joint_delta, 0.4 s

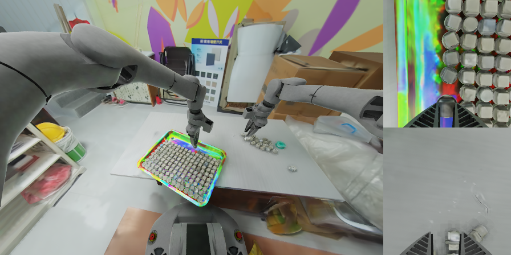R joints 29 -57 -91 -77 4 -17 68, 613 -351 101, 15 7 -99, 99 2 15, 30. L joints -53 5 130 -74 -41 21 -55, 534 -1 89, 0 -1 -100, -86 50 -1, 15. Base. Camera 51 25 646, 75 -1 -66, -1 -100 0

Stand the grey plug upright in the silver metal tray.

R503543482552481499495501 L504504495496505507500494 B500500500
